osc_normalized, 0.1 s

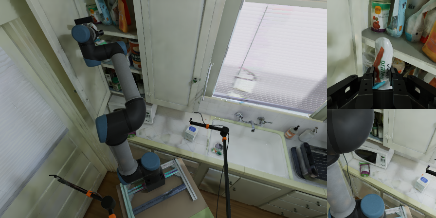R 683 70 988, 88 -24 -41, -21 -97 12, 23. Camera -411 96 1433, 60 -27 -75, -41 -91 0

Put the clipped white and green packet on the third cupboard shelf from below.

[0.042, -0.138, 0.187, 0.004, -0.151, -0.127, 0.99]
